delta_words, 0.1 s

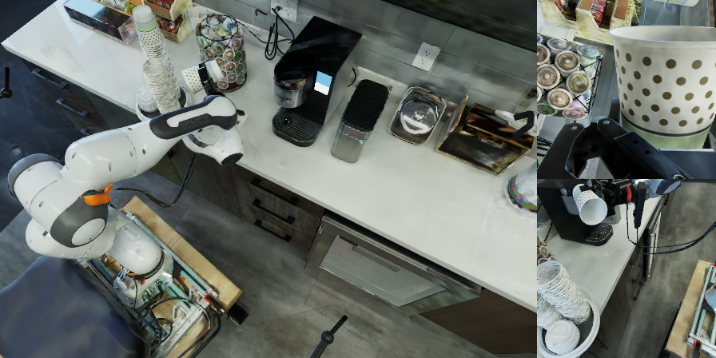R -201 847 837, -30 -1 95, -20 -98 -7, 76. Camera 1198, 1 89 46, 100 -1 0

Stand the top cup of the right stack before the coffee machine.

R right 22 down 16 near 13 tipnear 2 tipleft 9 close 1
